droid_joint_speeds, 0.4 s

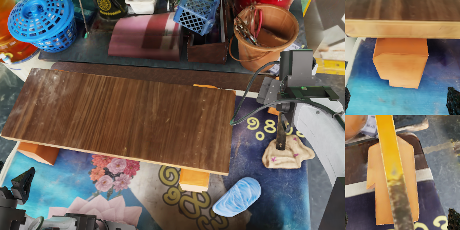R joints 8 98 63 -25 13 18, 413 -216 89, 51 -17 -84, -26 -96 4, 94. L joints 97 89 49 -60 56 103, 114 451 108, 84 -2 -55, -2 -100 0, 93. Camera 49 -32 738, 38 16 -91, 17 -98 -10

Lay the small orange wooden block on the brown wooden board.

[0.00, 0.01, 0.01, -0.01, 0.00, -0.01, 0.00, 0.00, 0.00, 0.00, 0.00, 0.00, 0.00, 0.00]
